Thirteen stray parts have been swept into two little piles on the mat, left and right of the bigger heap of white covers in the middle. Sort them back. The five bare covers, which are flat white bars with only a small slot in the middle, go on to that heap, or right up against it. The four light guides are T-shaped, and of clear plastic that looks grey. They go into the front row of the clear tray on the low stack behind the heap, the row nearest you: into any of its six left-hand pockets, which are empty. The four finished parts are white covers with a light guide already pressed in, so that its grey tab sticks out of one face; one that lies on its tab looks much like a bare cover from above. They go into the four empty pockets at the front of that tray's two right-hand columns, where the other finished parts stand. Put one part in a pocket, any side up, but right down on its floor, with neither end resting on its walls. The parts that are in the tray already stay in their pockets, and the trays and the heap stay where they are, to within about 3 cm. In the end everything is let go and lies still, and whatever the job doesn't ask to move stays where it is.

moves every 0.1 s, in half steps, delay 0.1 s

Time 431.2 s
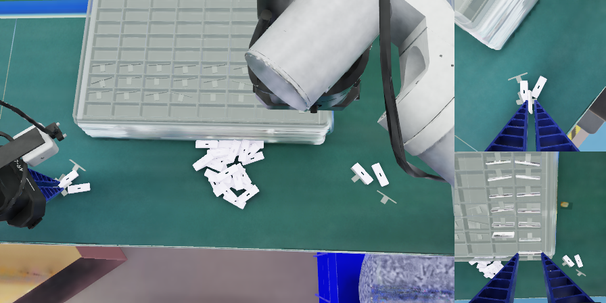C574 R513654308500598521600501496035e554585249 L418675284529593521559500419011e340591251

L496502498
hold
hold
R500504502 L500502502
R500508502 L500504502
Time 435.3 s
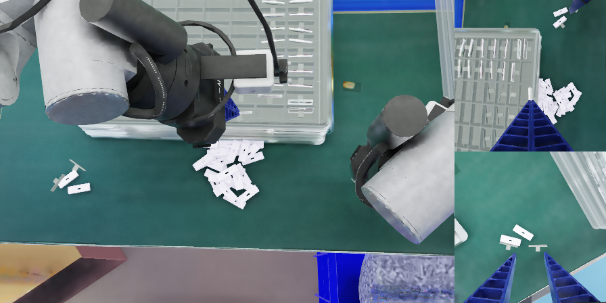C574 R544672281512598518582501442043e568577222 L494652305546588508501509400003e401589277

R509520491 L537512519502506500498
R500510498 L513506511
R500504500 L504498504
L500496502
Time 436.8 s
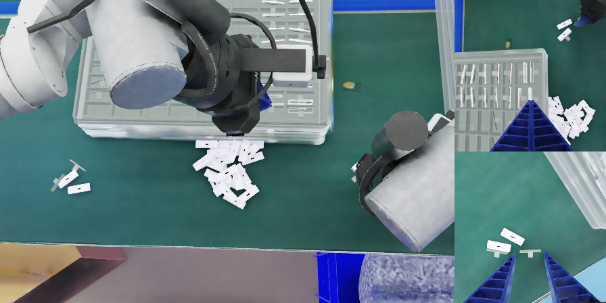C574 R546677280513598517580500440043e568579220 L502655308547588507496510401003e412588274

R500508500 L498514500e496488504
R500508500 L496514500e494486506
R500506500500498500500 L492512507
R502504500 L496510502
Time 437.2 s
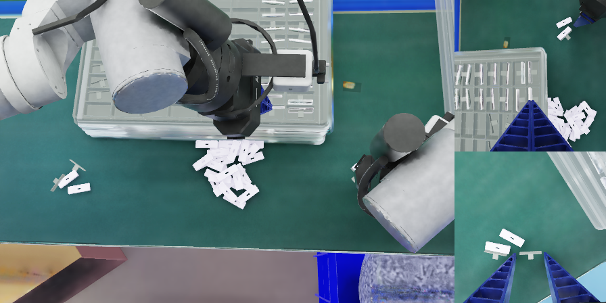C574 R545678280513598517580500440043e568580220 L502657308547588507496510401003e412587275

L498506500
L498504500
L498504500
hold
hold
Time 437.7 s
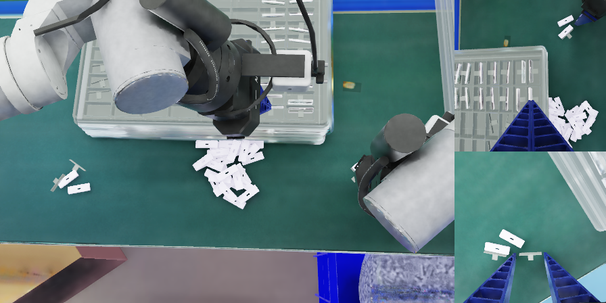C574 R546679280513598517580500440043e568580220 L502658308547588507496511401003e412587275

hold
R500500500500500500483 L498492500500500500514
R500500500500500500483 L498484500500500500508
R500500500500500500491 L500486502
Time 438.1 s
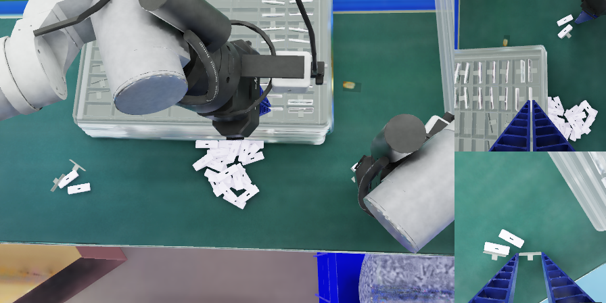C574 R546679280513598517580500440034e568580220 L501657308547588507496510401008e412587275

R500500500500500500495 L502492502
R500500500500500500495
R500500500500500500495
R500492500500500500505 L490490497498498500508
R500482500 L477482494498498502508
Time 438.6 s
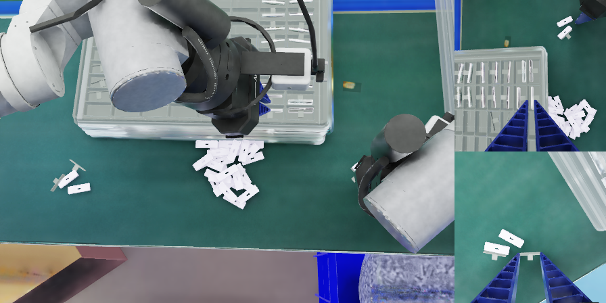C574 R546679280513598517580500440032e568580221 L501656308547588507496510401012e411586276

R490462507500496500500 L440484480496496504505
R479448512500494500500 L410488468495494508500
R442440536500482500500 L387498462495494512500
R411440552500472500500 L387500458497494510500
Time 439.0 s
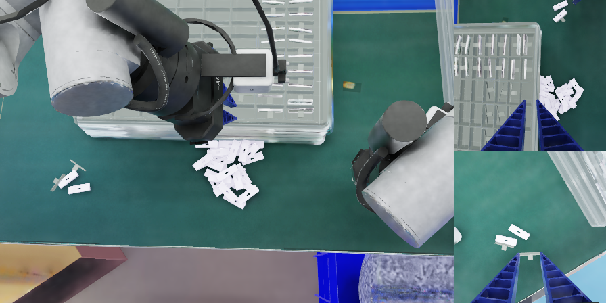C574 R544673280512598516581500442032e568577221 L489653305543590507500507400017e401585278

R386440564502466504500 L383502458495492510500
R386440564500466502500 L385502456495492512500
R384442566502466502500 L385510456495494512500
R388444566502466500500 L385518458495494512500
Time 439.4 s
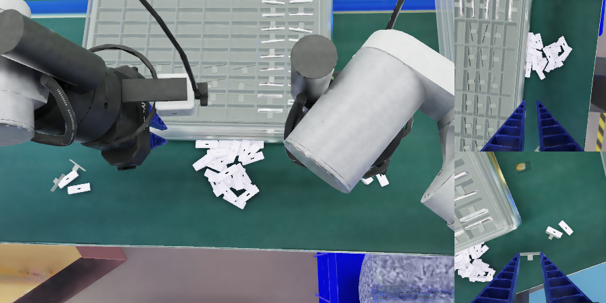C574 R520660293507598518593500464032e560584238 L462653296534594506507504400017e378585277

R390462564502466500500 L383552458495492512500e415528460
R388478566502466500500 L383580456495492512500e416542450
R409502551500472500500 L386592454493490511500
R429514541502478500500e445496550 L393590459495492510500
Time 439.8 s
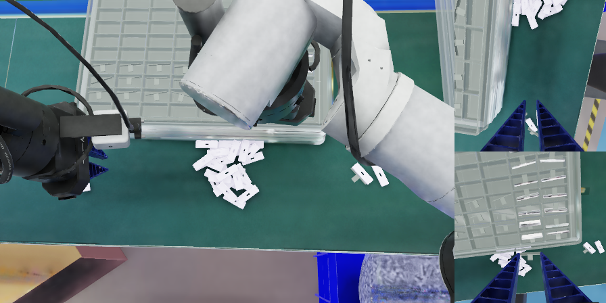C574 R497654306502598520599501488032e547588256 L438665289525597505513502401017e361589270

R464514523500490498500e474488528 L426562469495494508500
R489506509 L458536479496496504500
L485514493
L494506494
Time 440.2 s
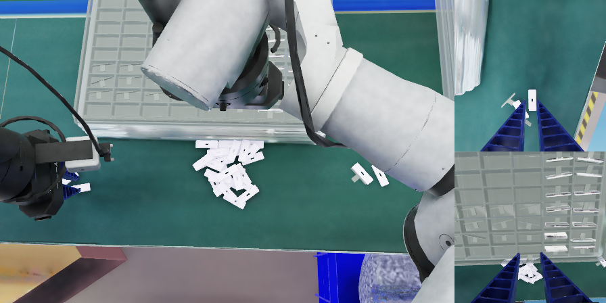C574 R491656310501598520600500495032e541587261 L425676284521598504517500401017e353591263

hold
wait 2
R498502502 L498504500
R500506502 L498508500
R500508500 L498510500
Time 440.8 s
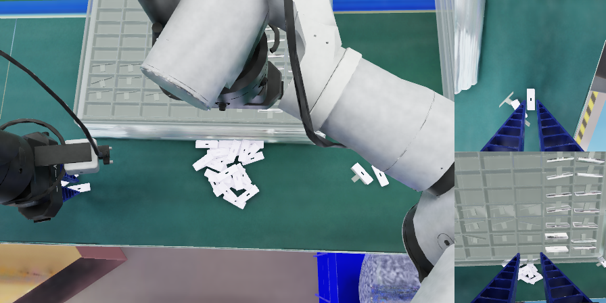C574 R490656310501598520600500495032e541587261 L425676284521598504517500401017e352592263

R502508498 L500510500
R502508498e506490500 L500510498
R502508500e506488502 L500512498
R506506502 L500512498
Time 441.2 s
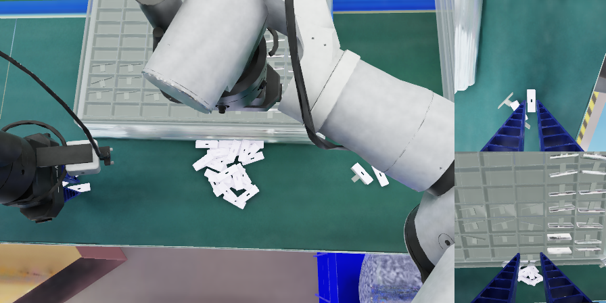C574 R490658310500598520600500496032e541587261 L424678284521598504517500401017e352592263

R504504500 L500506500
hold
hold
hold
hold
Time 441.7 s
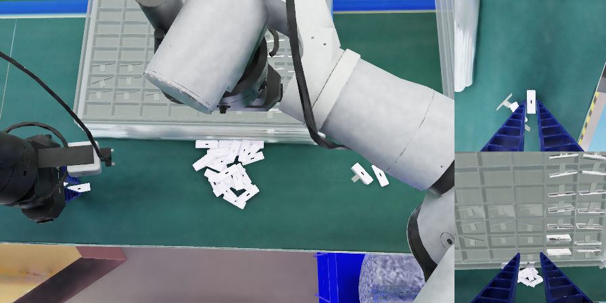C574 R490658310501598520600500496032e541586262 L424679284521598504517500401017e353593262

R500500500
hold
L500498500
hold
R500492500500500500514 L500498500500500500490
R500484500500500500508 L500498500500500500490
R500486500 L498498500500500500495
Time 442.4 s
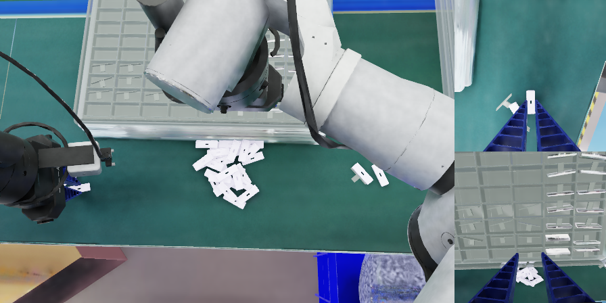C574 R491658310501598520600500495039e541586262 L424679283521598503517500401012e353593262

R498494500
hold
hold
hold
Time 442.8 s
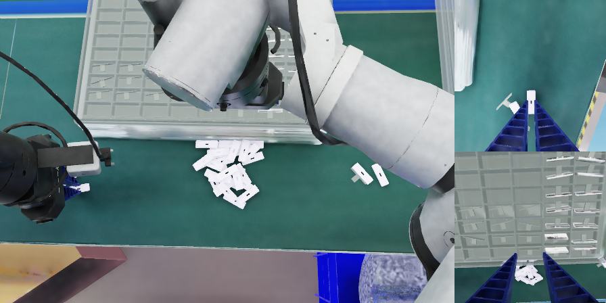C574 R491657310501598520600500495040e541586262 L424679284521598503517500401011e352593262

hold
R508490495500498500478 L500492500
R518482493500496500478 L500482500
R553484478500488500488 L514466503502498498500
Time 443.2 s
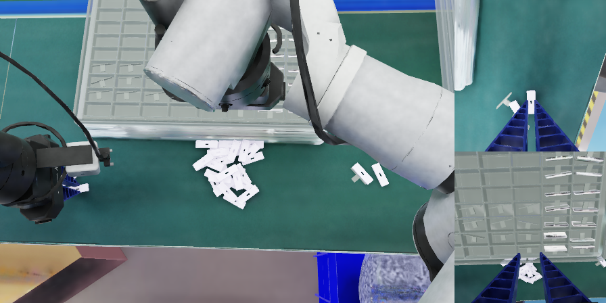C574 R492655309501598520600500496025e543585260 L424678283521598503517500401011e353592263

R580490464500482500500 L528454502502496498500
R595496457500482500500 L574458501505490492500
R595500453500480500500 L616468502507484485500
R599508453500480500500 L636480498507484483500
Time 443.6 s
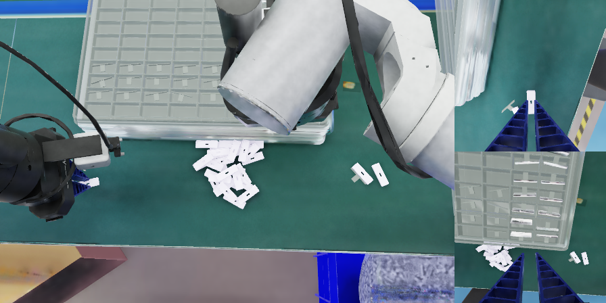C574 R508653302498598520600500509019e556579249 L435670284524597507523501403011e358593266

R597516453500480500500 L639486502507480483500e599554515
R599548453500480500500 L640492500505480484500e605556505
R599576451500480500500 L640492500505480484500
R601590449498482500500 L634508501505482484500
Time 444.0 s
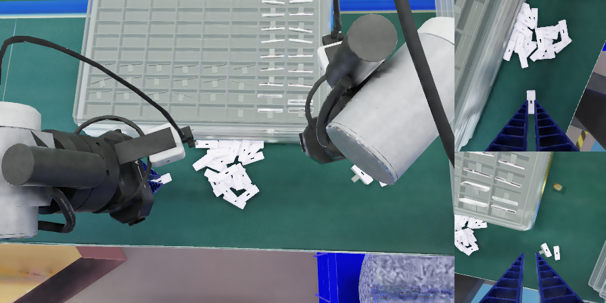C574 R528660294494598521597500526019e566570233 L464667284535592516537502407011e377602269

R597592453498484500500 L626522499503484484500
R568564467498492498500 L582524498501488490500
R542536477498496498500 L544518499500492496500
R516514495 L516512501
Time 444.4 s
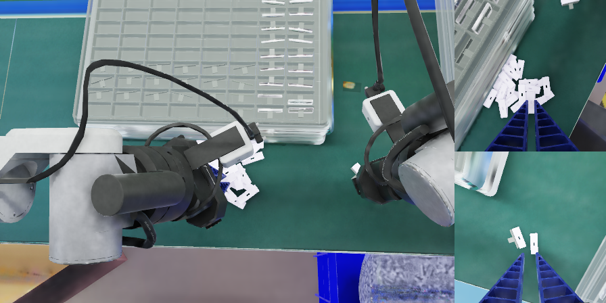C574 R543674286492598519593501536019e569569225 L486669284542588522546500411011e394608267

R510506495e501508492 L504506498
hold
hold
hold
